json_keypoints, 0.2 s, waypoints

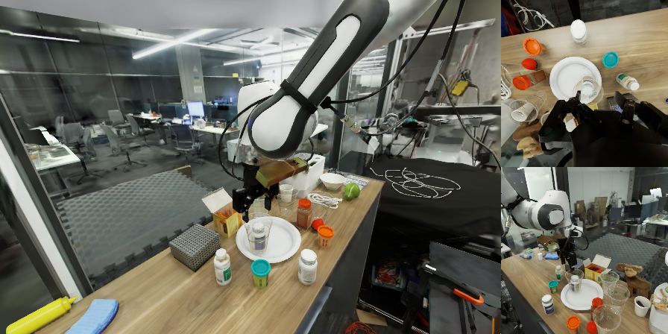R 599 75 157, 3 0 -100, 15 99 0, 74. Camera 286 427 488, 64 -68 -37, -74 -67 -4
{"arm": {"points": [595.1, 74.9, 276.6, 591.8, 28.1, 156.5, 605.9, 121.1, 156.8]}}

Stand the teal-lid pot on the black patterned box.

{"arm": {"points": [527.4, 136.3, 221.1, 530.3, 88.0, 101.7, 545.9, 180.5, 101.6]}}
